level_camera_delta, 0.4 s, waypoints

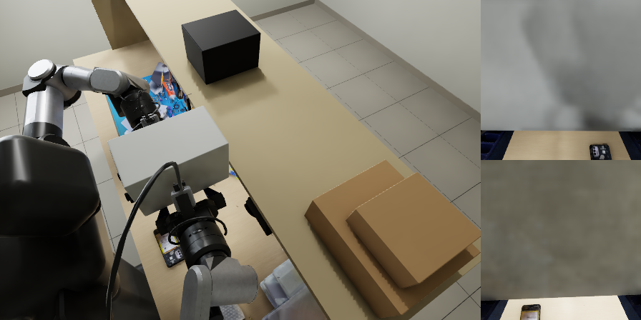R -140 631 310, -41 35 84, 90 -2 45, 103. L -183 631 385, 50 34 -80, -85 1 -52, 102. Camera 1060, 1 83 55, 100 -1 0

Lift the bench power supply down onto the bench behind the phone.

R498523501501500500501 L500524498500501499501
